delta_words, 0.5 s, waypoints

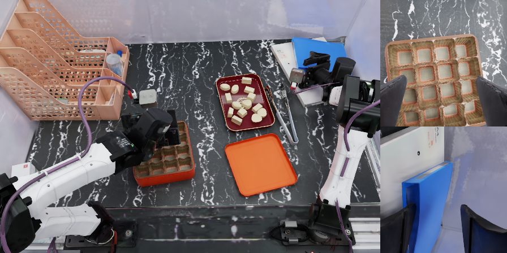R 416 875 829, -43 26 86, 2 -96 30, 60. L -120 783 479, 4 57 82, 99 -11 3, 92. Camera 929, -2 85 53, 100 3 0

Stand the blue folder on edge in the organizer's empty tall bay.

R left 1 up 10 away 2 tipaway 3 ccw 1 close 53 L right 0
